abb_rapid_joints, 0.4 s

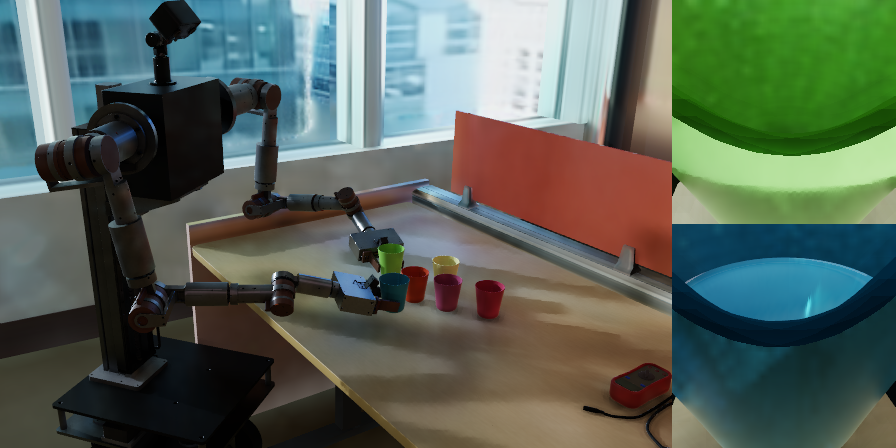R joints -80 94 81 -80 29 18 -30, 609 -51 74, 83 49 -28, 51 -86 0, 67. L joints -86 -96 89 -103 -55 45 61, 535 207 56, 62 -74 -26, -76 -65 -1, 66. Camera 1032 -1614 868, -32 88 -34, 94 34 0
T_ROB_R: MoveAbsJ [-80.3,93.9,80.9,-79.9,28.5,17.8,-30.3], vmax, fine, tool0;
T_ROB_R: g_MoveTo 66.5;
T_ROB_L: MoveAbsJ [-86.3,-95.9,89.4,-102.8,-54.7,45.5,61.3], vmax, fine, tool0;
T_ROB_L: g_MoveTo 66.5;

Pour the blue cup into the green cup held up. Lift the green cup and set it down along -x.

T_ROB_R: MoveAbsJ [-80.6,95.7,80.6,-81.0,26.8,18.7,-31.1], vmax, fine, tool0;
T_ROB_R: g_MoveTo 63.4;
T_ROB_L: MoveAbsJ [-86.0,-96.8,92.9,-103.2,-51.5,43.9,58.4], vmax, fine, tool0;
T_ROB_L: g_MoveTo 63.1;
